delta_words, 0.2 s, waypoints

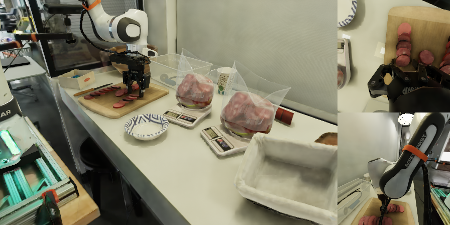R -162 383 907, -11 98 -16, -83 0 56, 67. Camera 416, -2 47 88, 100 3 0

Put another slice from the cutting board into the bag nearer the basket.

R close 40
